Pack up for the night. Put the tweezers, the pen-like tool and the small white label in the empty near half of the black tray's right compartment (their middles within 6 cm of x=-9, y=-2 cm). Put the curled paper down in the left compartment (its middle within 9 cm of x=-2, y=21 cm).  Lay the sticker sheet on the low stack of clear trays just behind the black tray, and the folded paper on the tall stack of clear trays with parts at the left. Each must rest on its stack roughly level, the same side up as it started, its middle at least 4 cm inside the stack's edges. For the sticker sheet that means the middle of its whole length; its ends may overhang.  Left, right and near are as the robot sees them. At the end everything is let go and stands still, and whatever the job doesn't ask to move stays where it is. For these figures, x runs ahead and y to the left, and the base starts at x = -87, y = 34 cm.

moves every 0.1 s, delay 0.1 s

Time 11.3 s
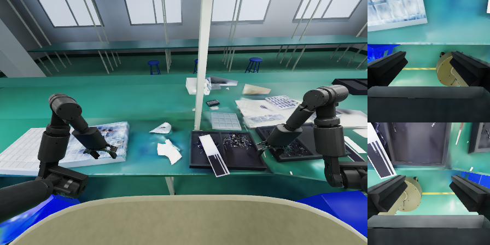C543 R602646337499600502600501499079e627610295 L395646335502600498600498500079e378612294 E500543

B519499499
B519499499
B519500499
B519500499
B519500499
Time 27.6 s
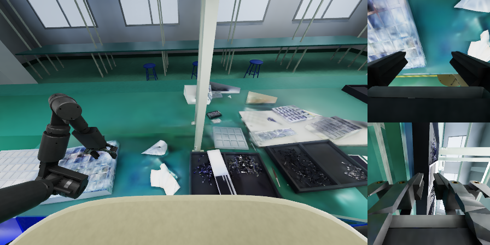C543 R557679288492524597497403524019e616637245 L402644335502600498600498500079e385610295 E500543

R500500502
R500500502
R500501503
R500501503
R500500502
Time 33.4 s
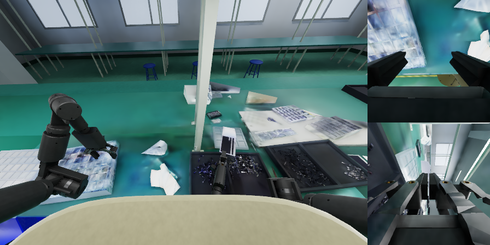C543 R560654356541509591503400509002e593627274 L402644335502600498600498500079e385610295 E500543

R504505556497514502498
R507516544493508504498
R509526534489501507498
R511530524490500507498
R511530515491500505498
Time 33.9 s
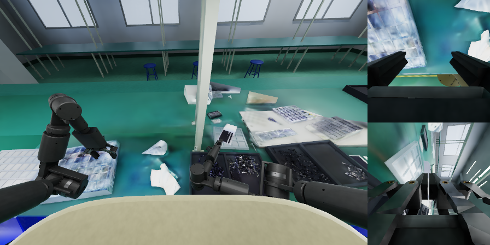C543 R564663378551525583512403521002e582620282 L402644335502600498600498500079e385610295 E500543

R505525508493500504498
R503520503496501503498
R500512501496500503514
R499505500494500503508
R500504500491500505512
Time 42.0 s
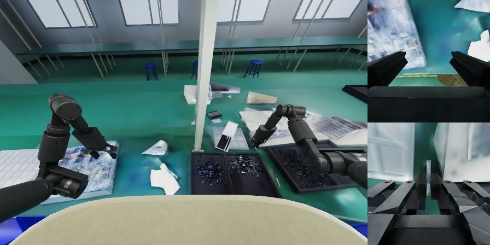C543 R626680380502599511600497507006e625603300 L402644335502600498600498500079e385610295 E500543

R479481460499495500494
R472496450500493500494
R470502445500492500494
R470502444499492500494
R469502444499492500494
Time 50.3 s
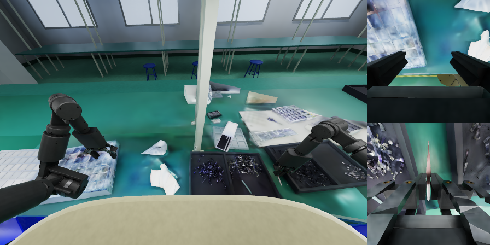C543 R630675326501600500598499480008e668594269 L402644335502600498600498500079e385610295 E500543

R443500477500504500493
R444500478501504500493
R458510484501503500493
R473520490
R487522495
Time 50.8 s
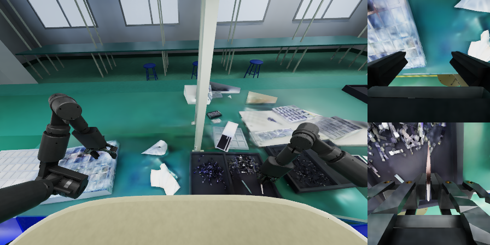C543 R605679315501600500596499474008e660603273 L402644335502600498600498500079e385610295 E500543

R497521499
R500512500500501500514
R500503500500501500512
R500500500500500500510
hold
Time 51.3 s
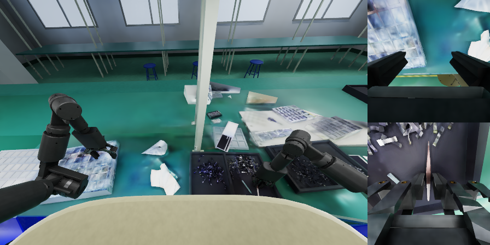C543 R604685314501600500596499473016e658606272 L402644335502600498600498500079e385610295 E500543

hold
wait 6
R500489500
R500479500
R512478495
R524480489
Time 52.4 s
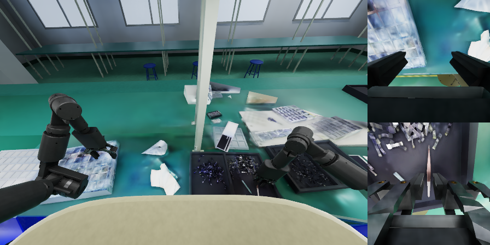C543 R606678314500600500596500473017e662601270 L402644335502600498600498500079e385610295 E500543

R539490482499501500500
R550498476
R554500474499502500505e542446458
R555500474499502500505e536437460
R555500474500501500505
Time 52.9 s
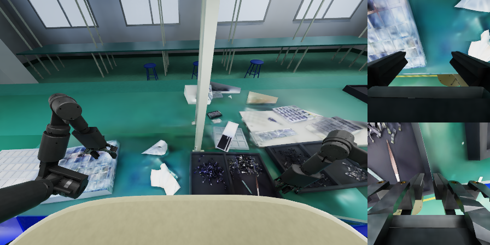C543 R631675303499600499596500472019e678579255 L402644335502600498600498500079e385610295 E500543

R555500473
R554499473499502500500
R554499474
R548505477499502499505
R540510481500503499505
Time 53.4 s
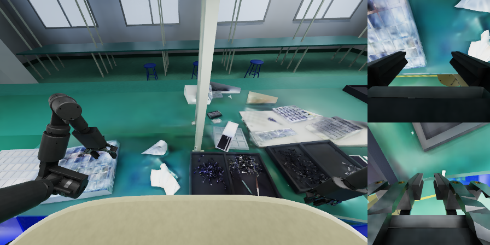C543 R659676289499600499596500470021e685551241 L402644335502600498600498500079e385610295 E500543

R523521489
R509530495500501499500
R502525498
R499517499
R499508500
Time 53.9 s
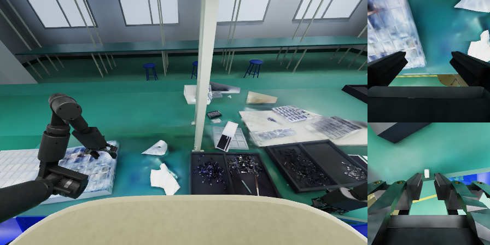C543 R665687286500600499595499469023e684550241 L402644335502600498600498500079e385610295 E500543

R499502500
hold
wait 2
R500501500501499499495
R500501501501499499495
R500501502500498500495
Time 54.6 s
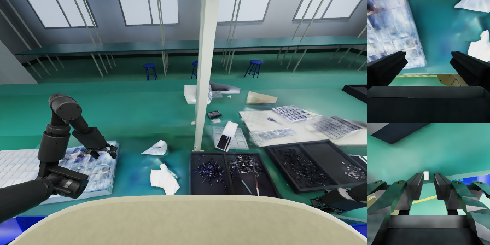C543 R665688287501600500595499469019e685552241 L402644335502600498600498500079e385610295 E500543

R500502502
R499502502
R499502502501498500500
R499502502
R500501502
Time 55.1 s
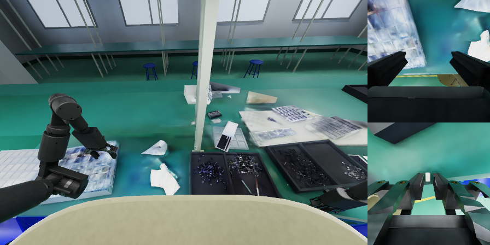C543 R664688287500600500596500472018e685553241 L402644335502600498600498500079e385610295 E500543

R500502501
hold
R500502500
hold
R500501500
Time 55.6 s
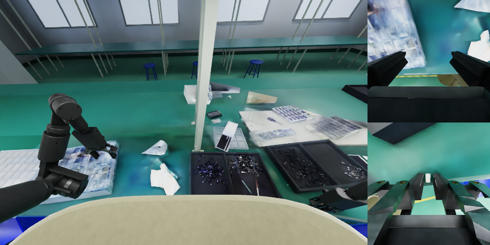C543 R665689288500600500596500472018e685554241 L402644335502600498600498500079e385610295 E500543

R500502500
hold
R499501500
R500502500
R500502500
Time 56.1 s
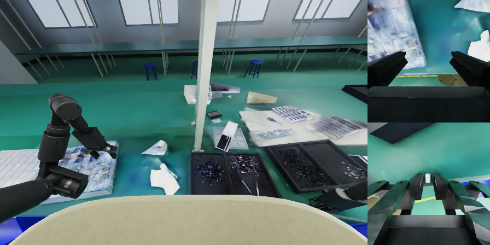C543 R665690288500600500596500472018e685554241 L402644335502600498600498500079e385610295 E500543

R500500500
hold
R500499500
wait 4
R499500500500500500489
R499500500500500500489
R500500500500500500493
hold
hold
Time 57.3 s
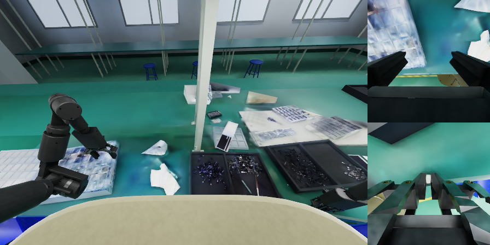C543 R665689288501600500596499472008e685553241 L402644335502600498600498500079e385610295 E500543

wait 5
R498488501
R496476502499500501500
R488467507498500502500
R479463511
R464477518500498501500
R452493524500496500500
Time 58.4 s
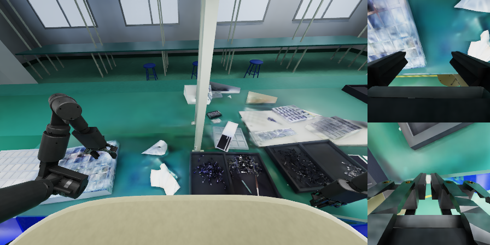C543 R655675292498600498596501472008e683555243 L402644335502600498600498500079e385610295 E500543

R445499527501495500500
R444500528501496500500
R444500528501496500500
R443499528501496500500
R443499528501496500500e464545548
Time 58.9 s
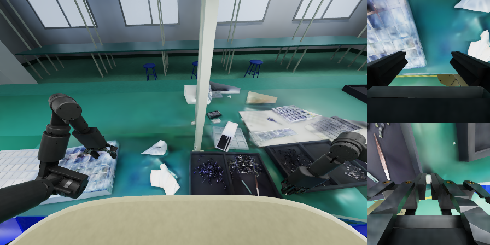C543 R625675306499600498598500480008e675585259 L402644335502600498600498500079e385610295 E500543

R443500528501496500500e460534549
R446500527501496499500
R447500525501496499500
R462510518501497500500
R477520511
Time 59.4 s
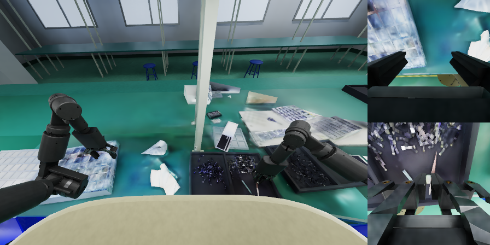C543 R598677320500600500599500486008e656602279 L402644335502600498600498500079e385610295 E500543

R489522504
R497520501
R500511500500499500510
R500502500500500500510
R500500500500500500509
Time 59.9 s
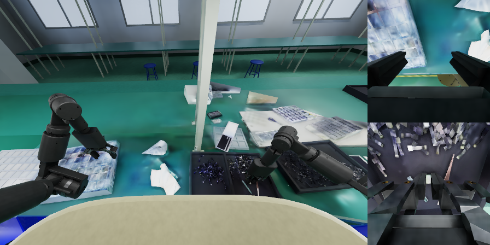C543 R596685320500600499599499487012e652606279 L402644335502600498600498500079e385610295 E500543

hold
hold
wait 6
R500486500 L512504497500498498493
R500472500 L524508494499496497493
R512461504 L540513489498495495483
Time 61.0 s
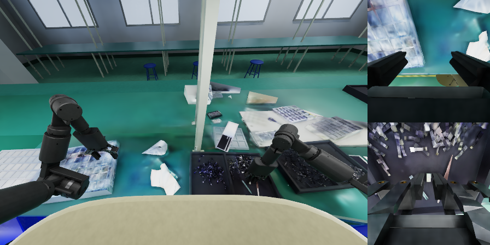C543 R596679320500600499599500487017e653603280 L407645334504600497600496503073e388612293 E500543

R525454508 L552517486498493493489e519517490
R534461511 L557520484498492492483e518518487
R538471512 L557520484498493492490
R528482509 L558519484498492492482
R516490505 L558519484498492492489
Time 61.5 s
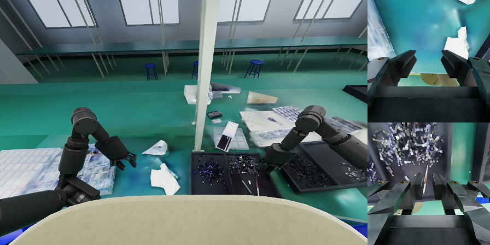C543 R612661325501600500599499487017e661593281 L437655326519598496597482519046e400621287 E500543

R507496502 L549524487498493492486
R502499501 L539529489499494493493e506517476
L522535493499496497495e495515478
Re503493501 L508540497
Re503492501 L502530498
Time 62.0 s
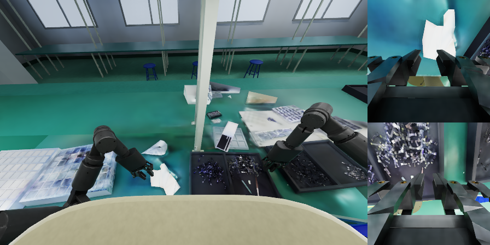C543 R613660326500600500599499487017e662591281 L455670322528596496592474528031e406629277 E500543

L500518499
L500509500
L500503500
L500500500
hold
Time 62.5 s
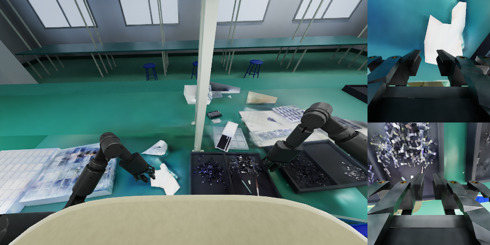C543 R613660326501600500599499487017e663590281 L455677322528596496592474528031e404631273 E500543

hold
hold
hold
L499506498500502500500
L499513496500503500500
L499513497
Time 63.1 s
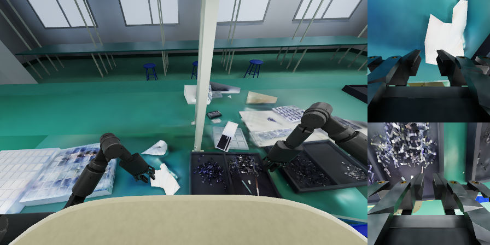C543 R613660326501600500599499487017e663589281 L455679321528596495593474526031e404632272 E500543

L499511499
L500506500500500500484
L500501500500500500484
L500500500501500500490
hold
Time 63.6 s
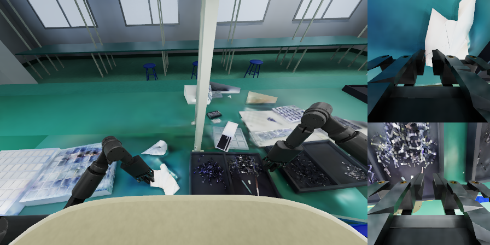C543 R613660326500600500599499487017e663589281 L455682321528596496593474525013e403633270 E500543

hold
hold
L500500500500500500486
L500500500500500500486
L500500500500500500491
